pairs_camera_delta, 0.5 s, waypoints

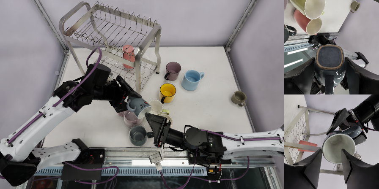R 22 94 622, -93 -28 25, -13 -39 -91, 39. L -32 25 646, 69 7 72, 52 -75 -42, 55. Camera 848, -2 -50 -87

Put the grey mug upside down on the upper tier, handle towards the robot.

R: position x=+25 y=+22 z=+7 rotation rx=-8.7 ry=+2.9 rz=+3.6 grip=+1 | L: position x=-33 y=-44 z=-17 rotation rx=+10.3 ry=-9.4 rz=+1.6 grip=-40
